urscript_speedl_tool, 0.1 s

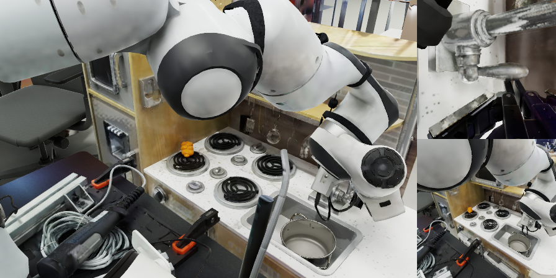R 390 570 747, 29 64 71, 43 -75 50, 8. Camera 650, 0 51 86, 100 0 0

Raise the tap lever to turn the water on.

speedl(in_tool([-0.001, 0.000, -0.005, 0.00, 0.00, 0.00]), a=5)
rq_move(232)
